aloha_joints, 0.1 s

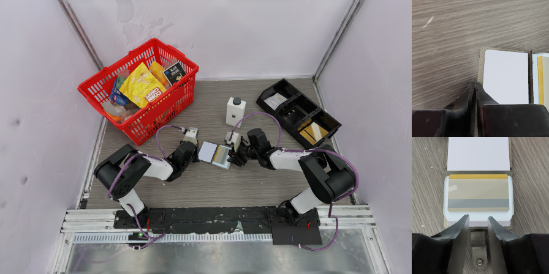R joints 30 88 30 16 -30 -25, 258 -72 30, 30 76 -58, 93 -37 0, 27. L joints -43 96 27 37 -19 -21, 304 78 19, 80 -31 -51, -28 -95 14, 0. Camera -171 10 952, 50 2 -86, -1 -100 -3
[-0.751, 1.677, 0.475, 0.641, -0.333, -0.362, 0.00, 0.520, 1.541, 0.528, 0.275, -0.524, -0.429, 0.31]

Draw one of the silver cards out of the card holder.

[-0.753, 1.678, 0.477, 0.635, -0.333, -0.363, 0.00, 0.526, 1.546, 0.533, 0.282, -0.517, -0.422, 0.32]
